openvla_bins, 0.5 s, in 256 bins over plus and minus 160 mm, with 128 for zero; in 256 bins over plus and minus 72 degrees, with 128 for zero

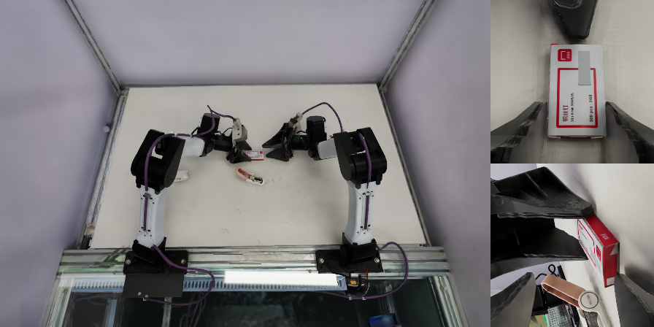R 85 -54 1064, -92 -6 40, 30 55 78, 58. L 15 -38 1077, 95 15 29, 1 88 -48, 40. Camera 946, -1 -48 -88

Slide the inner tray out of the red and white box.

123 127 128 128 128 128 169 128 128 128 128 128 128 103
